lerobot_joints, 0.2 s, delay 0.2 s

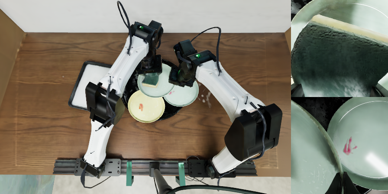R joints 20 107 87 -58 -4 35, 369 -94 130, 15 12 -98, -21 -97 -15, 4. L joints -27 134 134 -89 12 -27, 396 16 157, -6 -18 -98, 1 -98 18, 54. Camera 64 37 789, 33 1 -94, 1 -100 -1
{"right_j1.pos": 20.3, "right_j2.pos": 107.2, "right_j3.pos": 86.9, "right_j4.pos": -58.3, "right_j5.pos": -3.7, "right_j6.pos": 35.3, "right_grip.pos": 4, "left_j1.pos": -26.5, "left_j2.pos": 134.0, "left_j3.pos": 134.2, "left_j4.pos": -88.6, "left_j5.pos": 11.7, "left_j6.pos": -26.6, "left_grip.pos": 58}

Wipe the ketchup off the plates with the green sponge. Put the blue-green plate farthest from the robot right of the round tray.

{"right_j1.pos": 20.3, "right_j2.pos": 107.2, "right_j3.pos": 86.9, "right_j4.pos": -58.4, "right_j5.pos": -3.7, "right_j6.pos": 35.3, "right_grip.pos": 0, "left_j1.pos": -26.7, "left_j2.pos": 132.8, "left_j3.pos": 133.3, "left_j4.pos": -87.6, "left_j5.pos": 12.1, "left_j6.pos": -26.7, "left_grip.pos": 14}
